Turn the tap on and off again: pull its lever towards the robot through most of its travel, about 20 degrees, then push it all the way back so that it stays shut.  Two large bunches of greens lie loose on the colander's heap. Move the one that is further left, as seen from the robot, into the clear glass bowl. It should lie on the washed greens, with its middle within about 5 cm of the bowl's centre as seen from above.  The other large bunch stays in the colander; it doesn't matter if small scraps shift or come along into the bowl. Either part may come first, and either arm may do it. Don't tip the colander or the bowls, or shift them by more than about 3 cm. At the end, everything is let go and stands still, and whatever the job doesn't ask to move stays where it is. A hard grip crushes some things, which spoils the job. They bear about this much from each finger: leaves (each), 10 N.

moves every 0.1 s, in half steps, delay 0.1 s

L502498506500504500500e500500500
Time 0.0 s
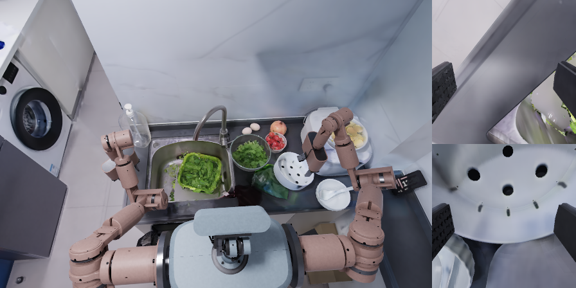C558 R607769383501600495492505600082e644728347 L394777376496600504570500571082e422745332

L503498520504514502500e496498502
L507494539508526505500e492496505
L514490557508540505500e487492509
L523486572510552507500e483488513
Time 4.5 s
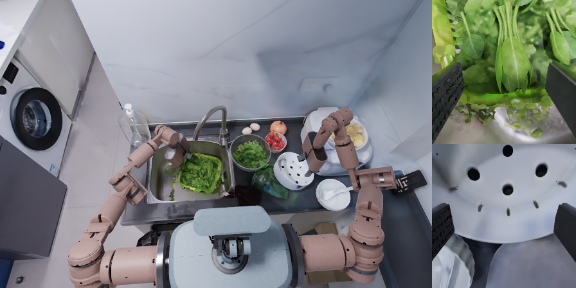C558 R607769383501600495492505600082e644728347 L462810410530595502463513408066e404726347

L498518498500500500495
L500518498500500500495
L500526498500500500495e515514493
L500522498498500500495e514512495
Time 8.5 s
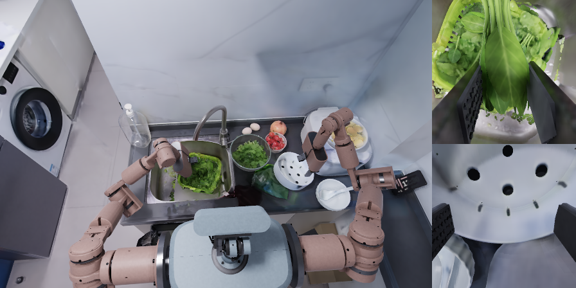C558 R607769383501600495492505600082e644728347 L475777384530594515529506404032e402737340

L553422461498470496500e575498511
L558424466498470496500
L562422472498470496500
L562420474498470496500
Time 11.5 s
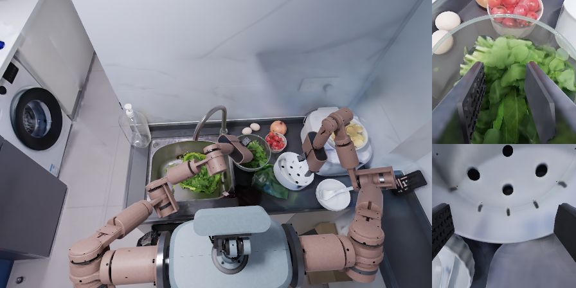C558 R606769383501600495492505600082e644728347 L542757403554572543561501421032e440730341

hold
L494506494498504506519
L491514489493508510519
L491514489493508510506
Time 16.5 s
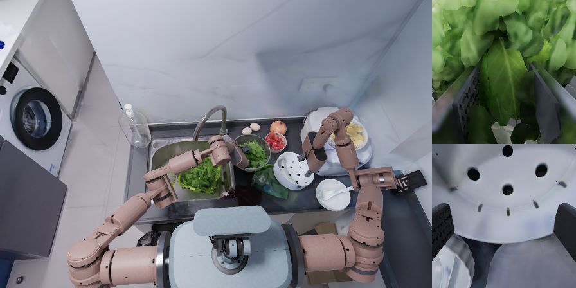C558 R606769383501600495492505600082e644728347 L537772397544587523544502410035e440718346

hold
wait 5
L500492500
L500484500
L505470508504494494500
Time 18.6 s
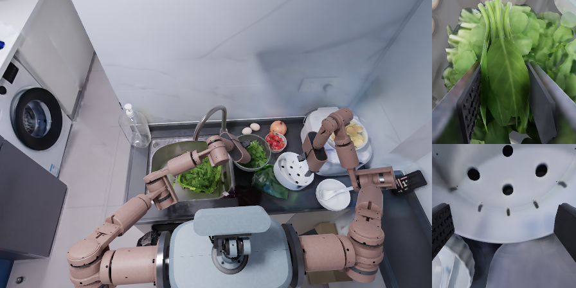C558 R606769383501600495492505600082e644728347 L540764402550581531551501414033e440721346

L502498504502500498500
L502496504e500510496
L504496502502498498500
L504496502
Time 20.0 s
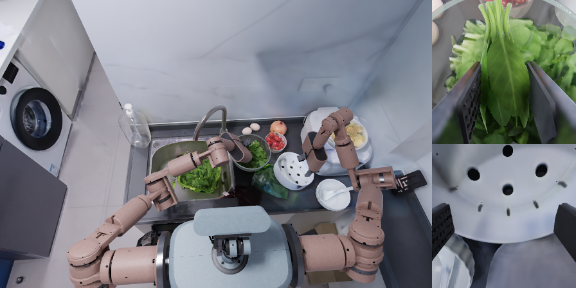C558 R606769383501600495492505600082e644728347 L542765403552579534552502415033e439723345

L500530500
L500522498
L498510498500500498524e503518490
L498502500500500498524e505514492
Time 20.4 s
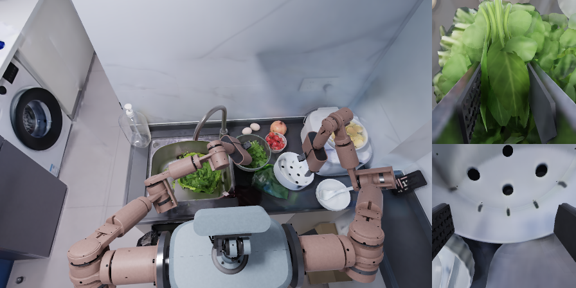C558 R606769383501600495492505600082e644728347 L542769403552578534552502415048e439725344

L500500500498500500508
hold
hold
hold
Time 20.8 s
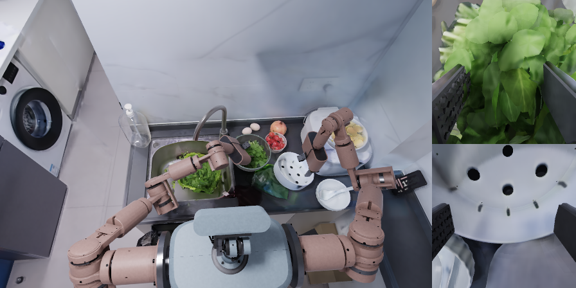C558 R606769383501600495492505600082e644728347 L541770403552579534553501415056e437729342

L484484497509498487500
L468466494518496475500
L458472491520496473500
L456482493520496473500
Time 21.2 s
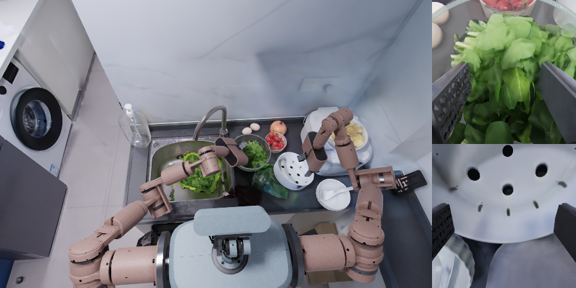C558 R606769383501600495492505600082e644728347 L538763402562566542554502416056e429738338

L458478491518496471500e447594430
L457476489518496471500e457592419
L459478487516494471490
L459476489518494473490
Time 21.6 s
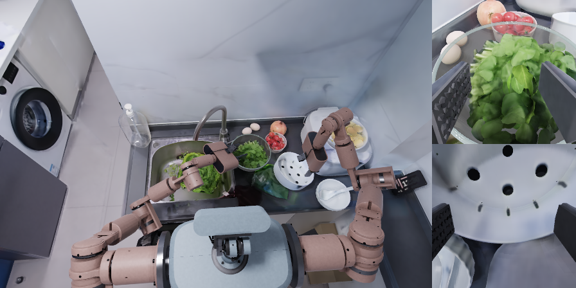C558 R606769383501600495492505600082e644728347 L530756400573544552557502418051e417755325

L458472491520494471484
L458474491518496471487
L457476489518496471484
L458472491518494473487e475540418
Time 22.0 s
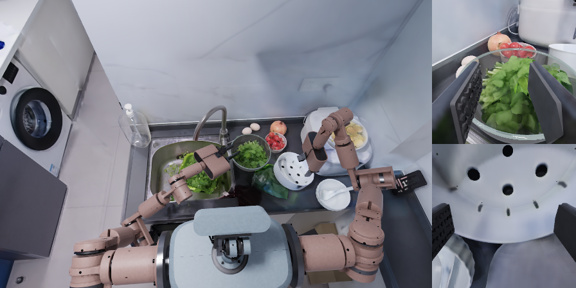C558 R606769383501600495492505600082e644728347 L522748398579519559560501420031e410765311

L476488494509496485494e493524449
L492502497
hold
hold
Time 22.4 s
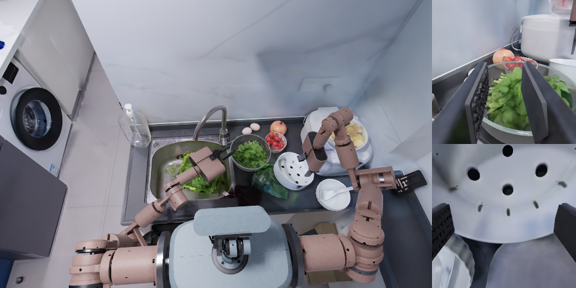C558 R606769383501600495492505600082e644728347 L519747397579512561561500421026e407769303

hold
L495514514504498506500e500498504
L481546543509494523500e503494514
L463580570511492541500e506490524
L448592583513492549500e508486529
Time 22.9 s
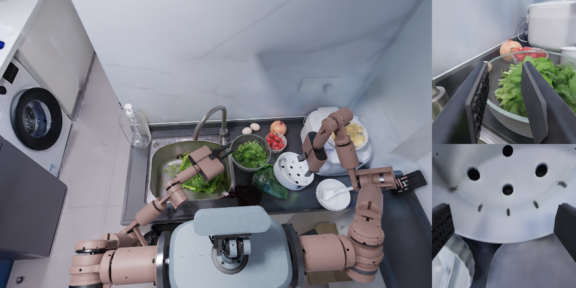C558 R606769383501600495492505600082e644728347 L514757405574521564562516424026e408768305

L449580575511494543500e506488526
L465554548506496526500e505490518
L485522521501498510500e501496508
L496502504
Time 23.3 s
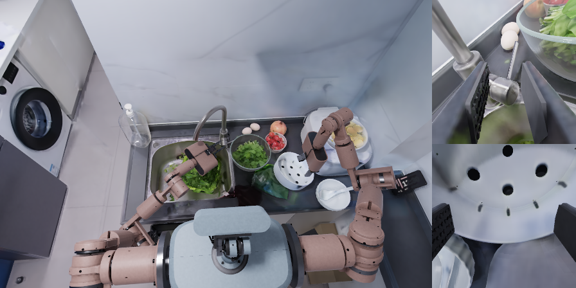C558 R606769383501600495492505600082e644728347 L507769416566532568559533427026e408766309

hold
hold
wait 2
L510506507502506506500
L517512513501512510500
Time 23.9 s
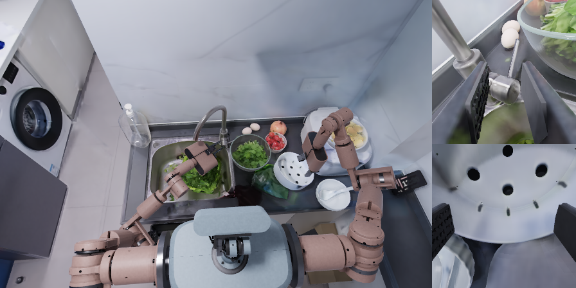C558 R606769383501600495492505600082e644728347 L508769416566533567558534426026e408765311

L519512519503514510500
L515512517503512508500
L515512517503512510500
L517512517503514510500
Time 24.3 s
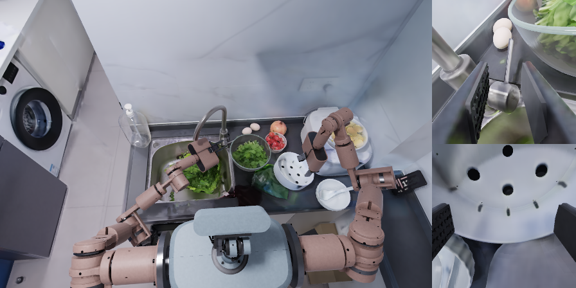C558 R606769383501600495492505600082e644728347 L512772419570537561548540421026e405758320

L517510517503514510500
L513510517501512510500
L515510517502508506500e519484521
L519510517502506504500e532496508
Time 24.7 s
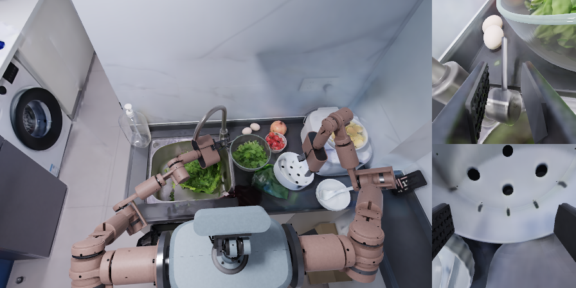C558 R606769383501600495492505600082e644728347 L514774423572540556537546419026e404752328

L523510514
L521508513500504502500
L517508513
L515506513500504502500e521492509
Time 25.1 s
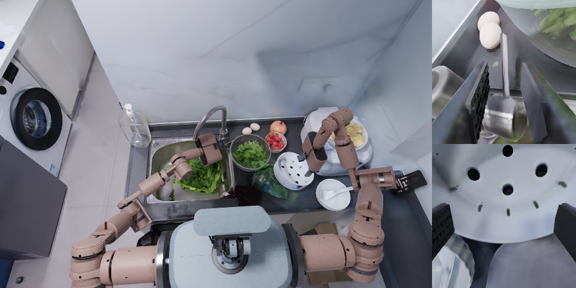C558 R606769383501600495492505600082e644728347 L518778426573542554534545418026e408750330

L513508511
L513502509
L510504505500500500484
L510504503502500500484
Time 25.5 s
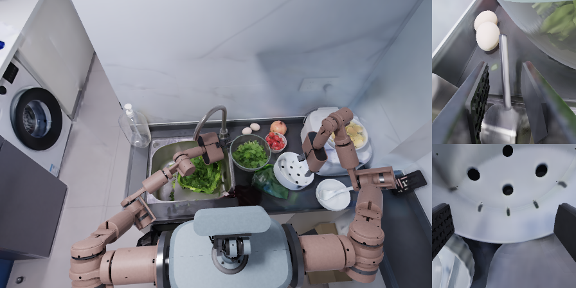C558 R606769383501600495492505600082e644728347 L521779427574543552533545417014e411749332

L504506496506504504494
L499504490509506509500
L497504490511506509500e499510490
L497502492510506507500
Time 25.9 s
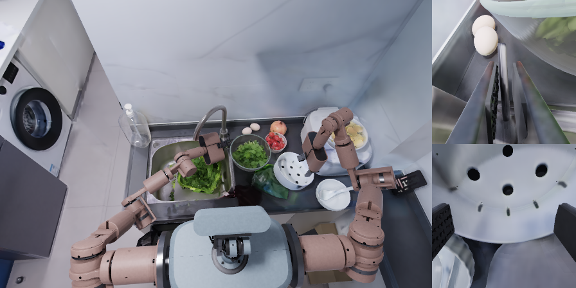C558 R606769383501600495492505600082e644728347 L522779426574542552527553419010e411749332

L497504492508506505500
L497502492508504505500
L496504494508504505500e503512488
L498504494508504505500
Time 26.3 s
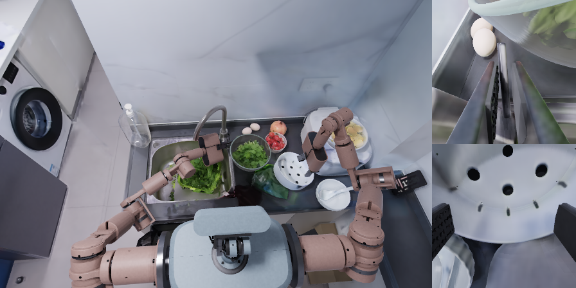C558 R606769383501600495492505600082e644728347 L521779425574542553522559422010e410750331

L496504494504502504500
L498502494504504504500
L498502496
L498502498502500502500e505508490
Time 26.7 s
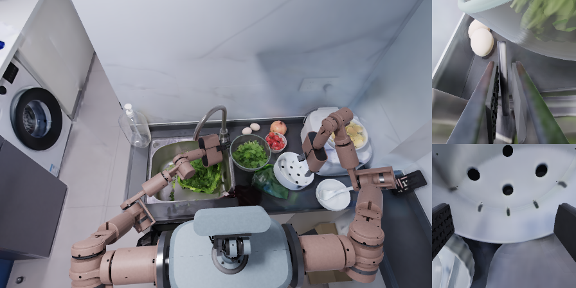C558 R606769383501600495492505600082e644728347 L520780424574542552519561423010e410752329

L498502498504500502500e507512488
L498504496
L498502496
L496502496502502500500
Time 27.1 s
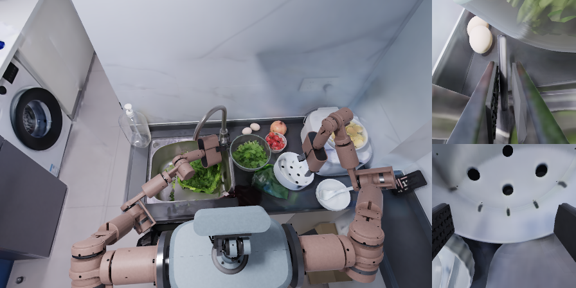C558 R606769383501600495492505600082e644728347 L519780423574542553519562424010e410753328

L496502496
L496504496502502502500e505508492
L498504496e507508490
L498504496
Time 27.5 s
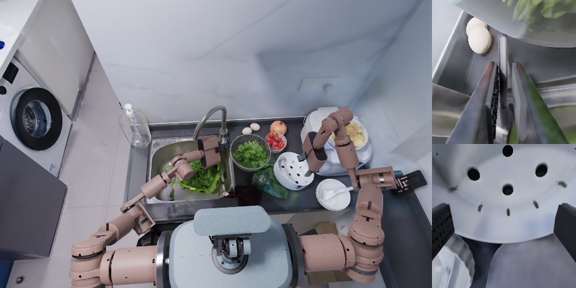C558 R606769383501600495492505600082e644728347 L518781423574542553517564425010e410753327

hold
hold
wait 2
L506496506494498496500
L511490515488494493500
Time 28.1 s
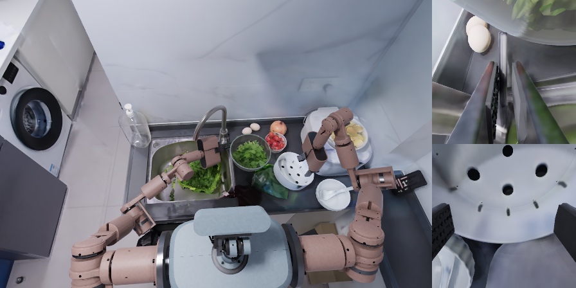C558 R606769383501600495492505600082e644728347 L519781423574542552519561423010e412753327

L513488521481488487500
L514486523477486482500
L510490525481490487500
L508490525489494491500
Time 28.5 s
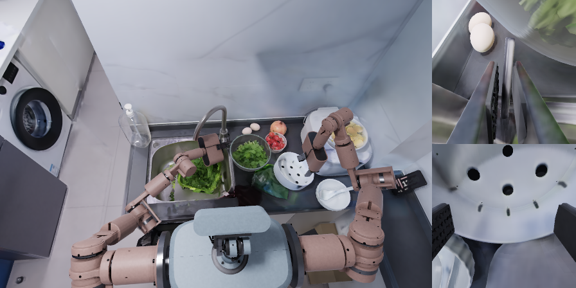C558 R606769383501600495492505600082e644728347 L522780427574543551530547417010e416751329

L505492520494496496500
L503494514e491480519
L499496510e485482519
L497498508
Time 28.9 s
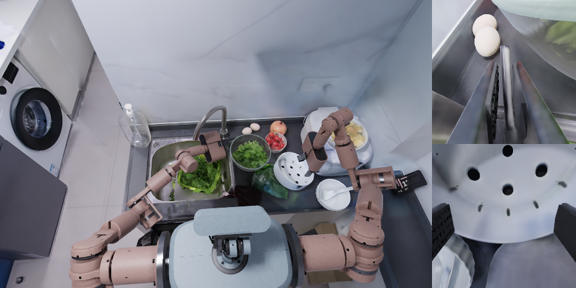C558 R606769383501600495492505600082e644728347 L524779428575543551532544416010e417749332

L498498506
L498498506
L492498493502500500514
L489498481502500500514
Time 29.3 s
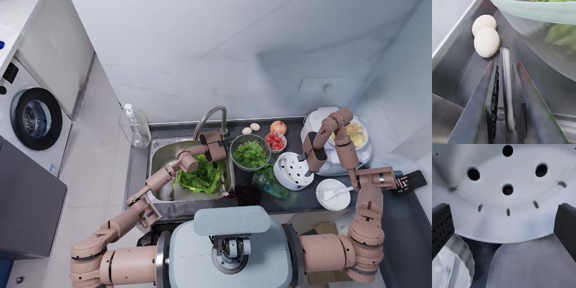C558 R606769383501600495492505600082e644728347 L522778428575542552532545417021e415749331

L493502485500500500505
L479490483500498494500
L463470477503498488500
L446458466503496482517
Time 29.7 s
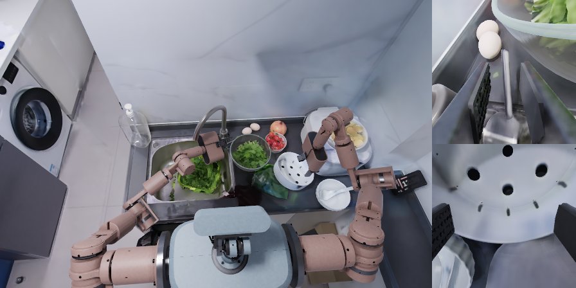C558 R606769383501600495492505600082e644728347 L519775425576538552534545418024e410753327

L433454459501496478517
L431454457501496478537e421528449
L435456460501496480532
L462478475501498490510
